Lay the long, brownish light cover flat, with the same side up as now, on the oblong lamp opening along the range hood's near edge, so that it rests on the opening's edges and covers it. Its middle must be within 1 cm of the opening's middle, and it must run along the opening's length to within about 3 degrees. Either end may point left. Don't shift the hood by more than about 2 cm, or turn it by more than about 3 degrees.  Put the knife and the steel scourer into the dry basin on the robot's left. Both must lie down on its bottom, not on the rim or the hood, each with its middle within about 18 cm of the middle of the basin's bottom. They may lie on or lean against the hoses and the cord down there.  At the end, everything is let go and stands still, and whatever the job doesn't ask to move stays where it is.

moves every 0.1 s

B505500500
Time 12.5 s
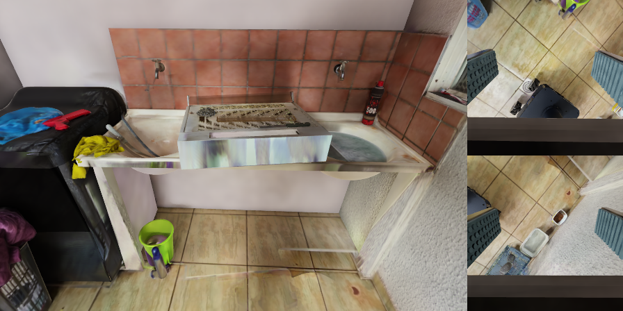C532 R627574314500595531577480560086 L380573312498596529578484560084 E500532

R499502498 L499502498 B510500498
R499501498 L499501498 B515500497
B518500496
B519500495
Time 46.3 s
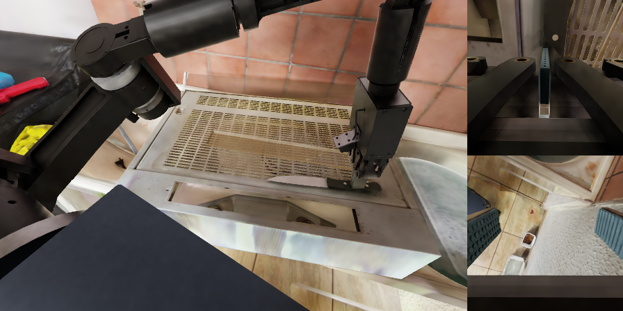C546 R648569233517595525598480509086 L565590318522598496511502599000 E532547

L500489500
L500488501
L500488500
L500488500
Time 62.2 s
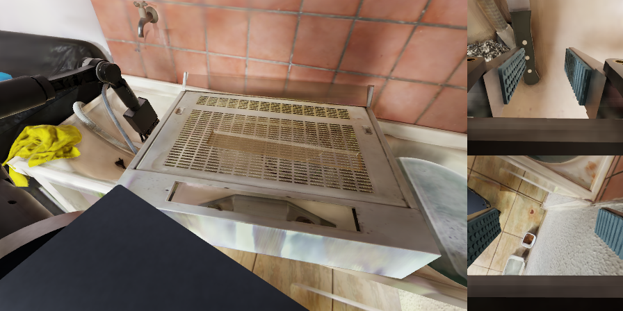C546 R648569233517595525598480509086 L424659424512597523541475588039 E532547

L506463508
L506445509500501500500
L505431508
L503421504
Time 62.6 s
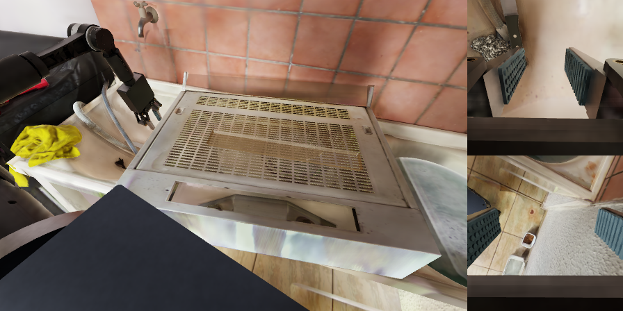C546 R648569233517595525598480509086 L426634427511597522542475588039 E532547

L499416498
L495415492
L491418486
L489427482
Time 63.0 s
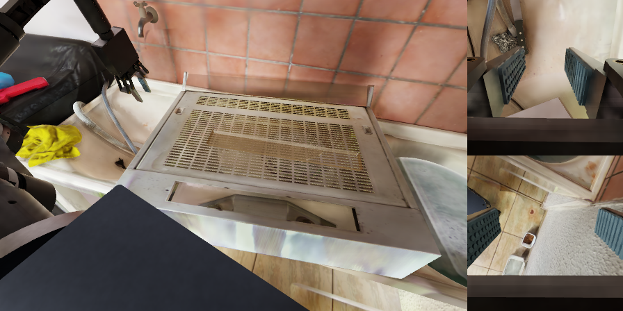C546 R648569233517595525598480509086 L423600422511597522541475588039 E532547

L489439481
L491454483
L494473489500499500500
L498490496
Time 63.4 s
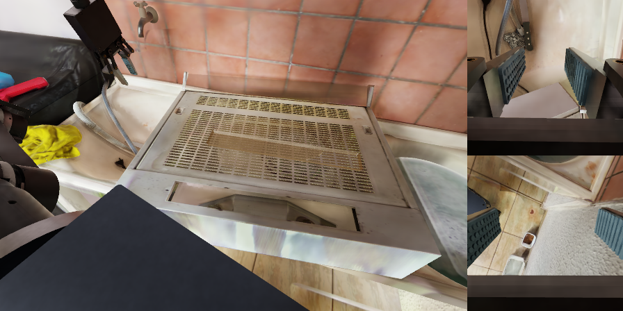C546 R648569233517595525598480509086 L419584416511597523541475588039 E532547

L500498500
hold
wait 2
L503499500
L512496500
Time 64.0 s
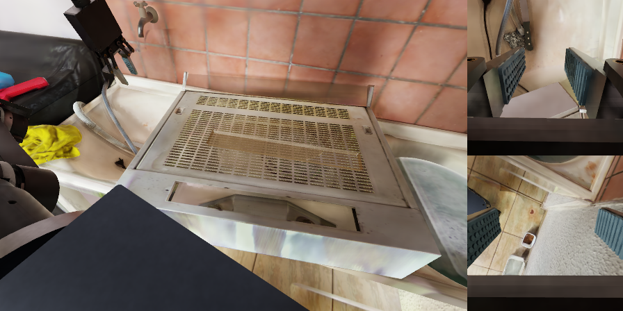C546 R648569233517595525598480509086 L420583416511597523541475588039 E532547

L525492500499499499500
L539489500
L551487498498499499500
L560486493497498499500
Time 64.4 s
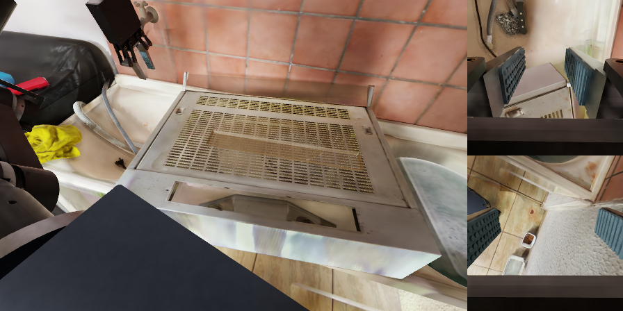C546 R648569233517595525598480509086 L438578416512597521537476590039 E532547

L569486488497498500500
L576488482497499500500
L581491475496499500500
L583494467495498501500
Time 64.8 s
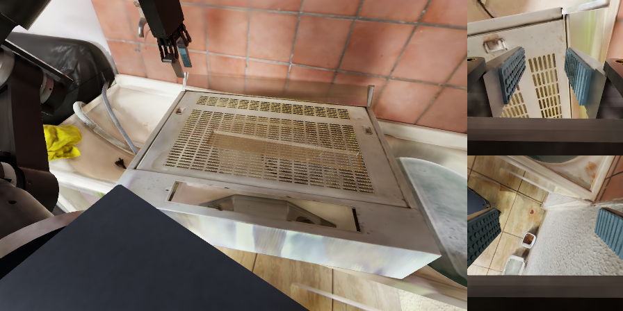C546 R648569233517595525598480509086 L470574407512598516533481593039 E532547

L584497459495498502500
L582501451495498502500
L578505445494498502500
L571509441494498503500
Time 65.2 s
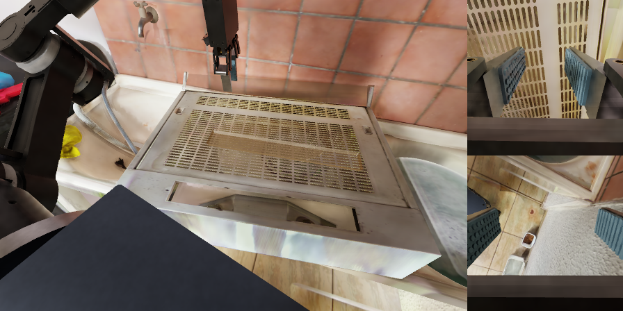C546 R648569233517595525598480509086 L503575386509599508528490595039 E532547

L563511439495498504500
L555512440495498504500
L546513442496498503500
L537513448497498503500
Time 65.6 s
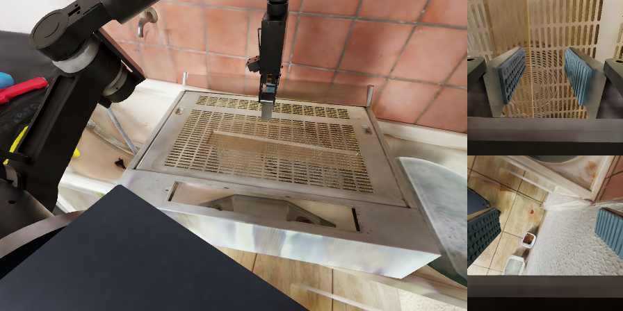C546 R648569233517595525598480509086 L525580361504600502524498597039 E532547

L528511457497499503500
L519508467497500502500
L511505480
L504502493
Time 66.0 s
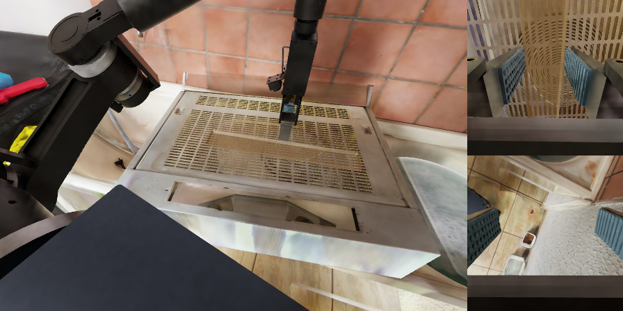C546 R648569233517595525598480509086 L532583350501600499523501597039 E532547

hold
hold
hold
hold
L500503500500499501523
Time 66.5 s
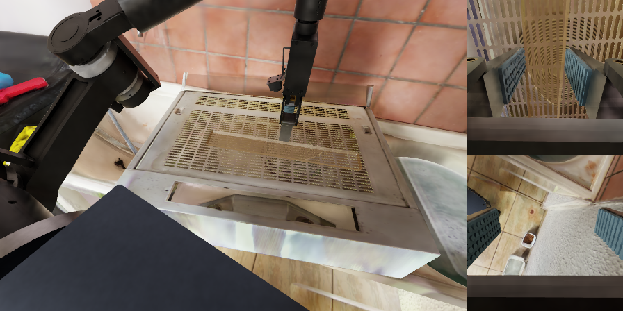C546 R648569233517595525598480509086 L532583350501600498523501597042 E532547

L500505500500499501523
L500506500500500500517
L500506500500500500505
L500503500
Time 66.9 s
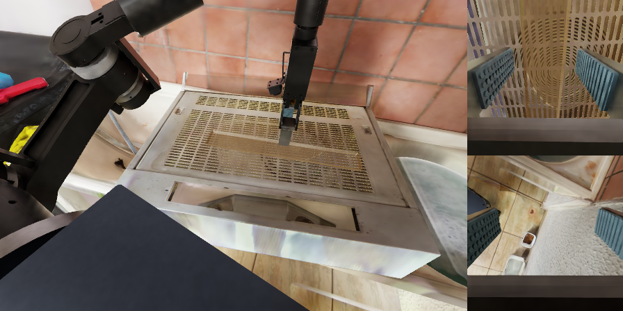C546 R648569233517595525598480509086 L532585349501600498523502597060 E532547

L500503500500500500520
L500504500500500500520
L500504500500500500516
L500504500500500500506
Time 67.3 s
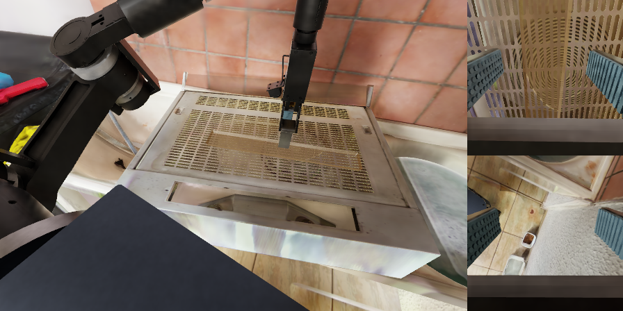C546 R648569233517595525598480509086 L532587349501600498523502597077 E532547

L500503500
L499503500
L500503500
L500502500
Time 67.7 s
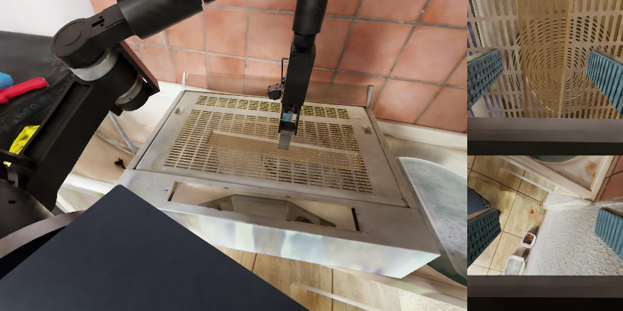C546 R648569233517595525598480509086 L532588349501600498523502597077 E532547

L500502500
L500502500500500500507
L500502500500500500507
L500503500500500500506
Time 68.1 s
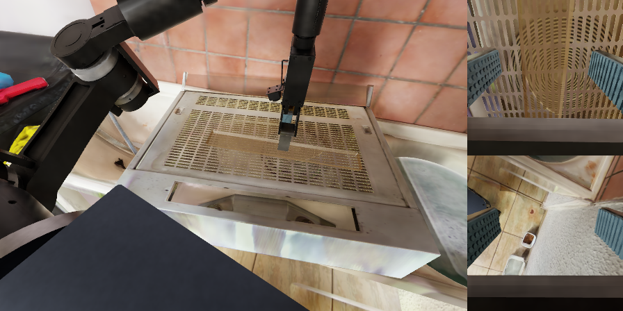C546 R648569233517595525598480509086 L532589349501600498523502597081 E532547

L500503500
L500502501
L500502501
L500503500
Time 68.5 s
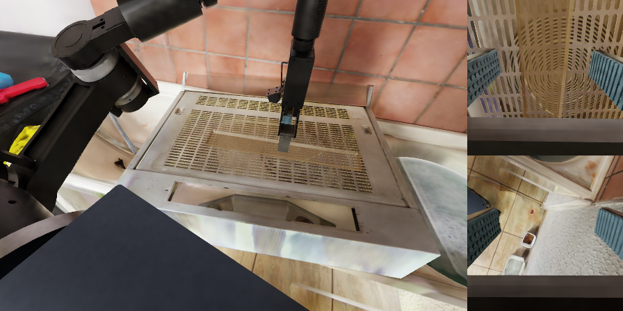C546 R648569233517595525598480509086 L532590349501600498523502597081 E532547

L500502500
hold
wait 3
L499505499
L498511499500501500500
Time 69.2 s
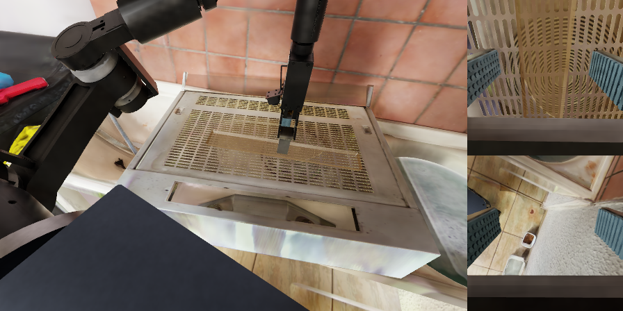C546 R648569233517595525598480509086 L532592349501600498523502597081 E532547

L499512500
L500511500
L500510500
L500508500
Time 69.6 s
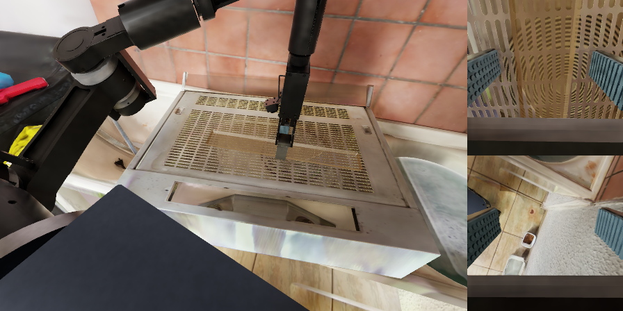C546 R648569233517595525598480509086 L532596349501600498524502597081 E532547

L500506500
L500506500
L500503500500501500495
L500501500500501500495
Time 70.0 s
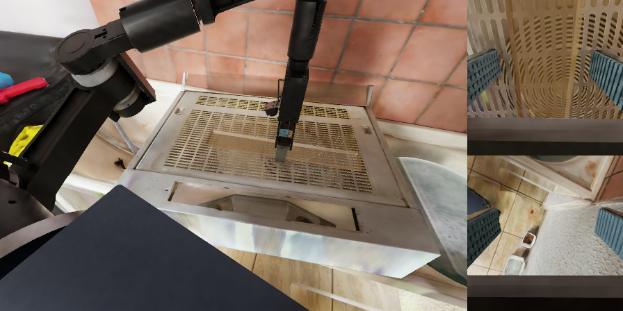C546 R648569233517595525598480509086 L532598349501600498524502597080 E532547

L500500500500500500495
L500500500500500500491
L500500500500500500491
L500500500500500500491
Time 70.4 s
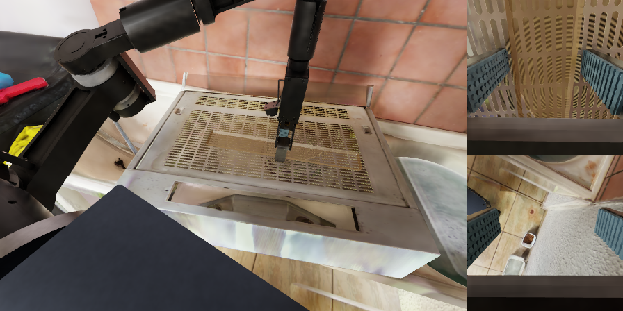C546 R648569233517595525598480509086 L532598349501600498524502597067 E532547

L500500500500500500491
L500500500500500500491
L500500500500500500491
L500500500501500500491
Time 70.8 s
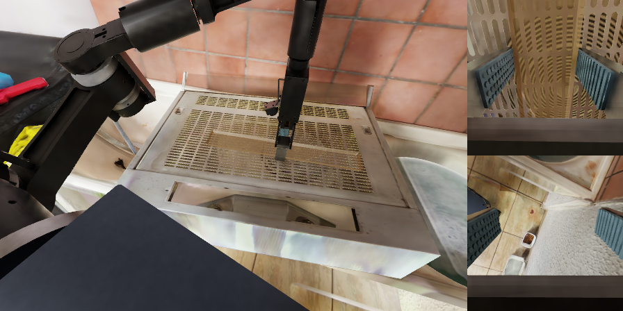C546 R648569233517595525598480509086 L532598349501600498524502597057 E532547

L499500500501500500491
L499499500500500500495
L500500501500500500495
L500498500500500500495
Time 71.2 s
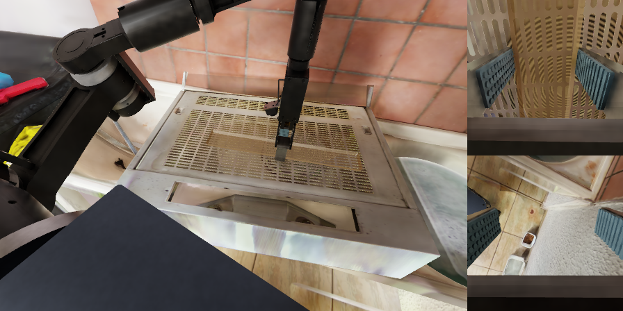C546 R648569233517595525598480509086 L532598349501600499524501597057 E532547

L500497500500500500506
L500494500
L500492500
L500490500
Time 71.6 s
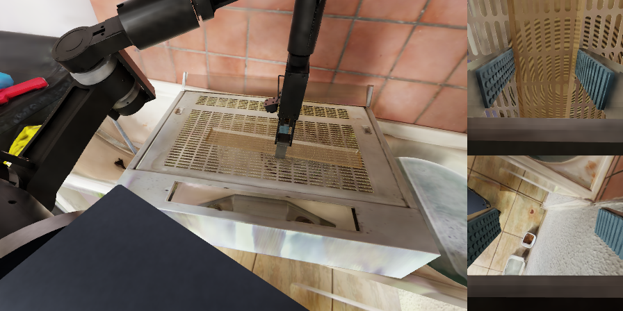C546 R648569233517595525598480509086 L531595349501600499524501597057 E532547

L500489500
L500488499
L500488499
L500488500
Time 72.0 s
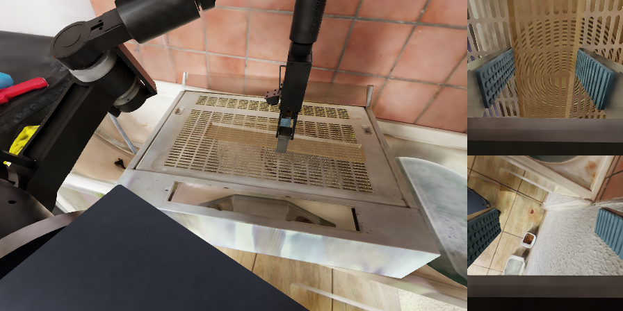C546 R648569233517595525598480509086 L531591349501600499524501597057 E532547

L500488500
L500493500
L500498500
hold
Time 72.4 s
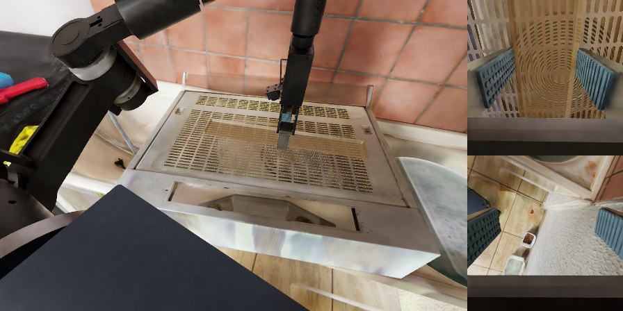C546 R648569233517595525598480509086 L531588349501600499523501597057 E532547

hold
L500498495
L499495483
L496493469500500498500
L491493456
